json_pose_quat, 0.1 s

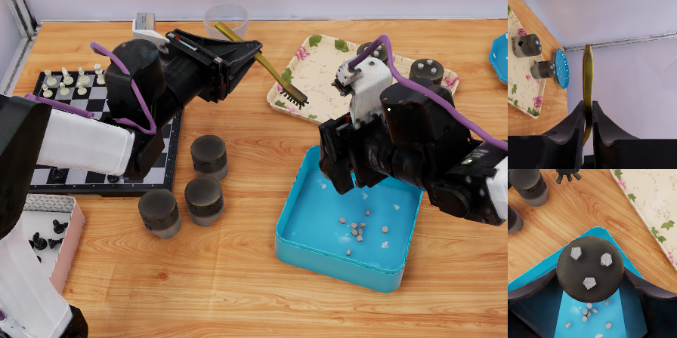R 290 -49 130, 70 54 -46, 61 -79 0, 56. L 409 82 216, 85 -53 1, -9 -13 99, 7. Camera -245 9 765, 62 8 -78, 6 -100 -5
{"right": {"position": [0.290, -0.049, 0.130], "rotation": [0.167, -0.809, -0.277, -0.491], "gripper": 0.056}, "left": {"position": [0.409, 0.082, 0.216], "rotation": [0.594, 0.641, 0.291, 0.389], "gripper": 0.007}}

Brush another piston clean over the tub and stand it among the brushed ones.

{"right": {"position": [0.290, -0.041, 0.136], "rotation": [0.178, -0.796, -0.290, -0.501], "gripper": 0.040}, "left": {"position": [0.396, 0.061, 0.215], "rotation": [0.604, 0.646, 0.274, 0.378], "gripper": 0.000}}
